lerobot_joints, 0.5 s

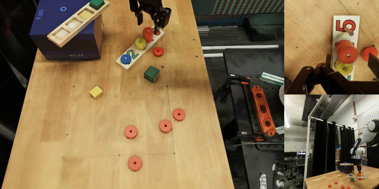R joints -2 15 -15 -120 7 133 -77, 552 -165 72, 0 1 -100, -81 58 1, 63. Camera 545 335 554, 2 -45 -89, -100 -6 0
{"j1.pos": -2.1, "j2.pos": 14.5, "j3.pos": -15.4, "j4.pos": -119.8, "j5.pos": 7.1, "j6.pos": 133.1, "j7.pos": -77.2, "grip.pos": 76}

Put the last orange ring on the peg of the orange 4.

{"j1.pos": -1.6, "j2.pos": 11.7, "j3.pos": -15.9, "j4.pos": -118.8, "j5.pos": 4.9, "j6.pos": 129.6, "j7.pos": -75.7, "grip.pos": 75}
